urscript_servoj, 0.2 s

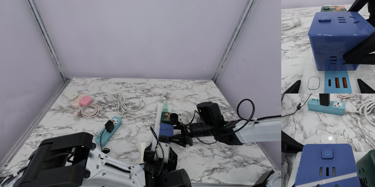R joints 32 85 28 18 -40 -28, 230 -132 74, 16 86 -49, 98 -19 0, 60. L joints -86 138 87 -2 -65 -50, 187 -94 28, 93 -19 -32, -21 -98 0, 78. Camera -90 1 575, 76 -1 -65, 0 -100 2
servoj([0.5564, 1.4891, 0.4832, 0.3119, -0.7051, -0.4816]) # right
rq_move(87) # right
servoj([-1.4990, 2.4052, 1.5234, -0.0386, -1.1367, -0.8725]) # left
rq_move(34) # left

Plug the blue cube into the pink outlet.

servoj([0.5595, 1.5334, 0.4526, 0.2722, -0.6648, -0.4749]) # right
rq_move(203) # right
servoj([-1.4994, 2.4291, 1.5066, -0.0822, -1.0685, -0.8749]) # left
rq_move(149) # left
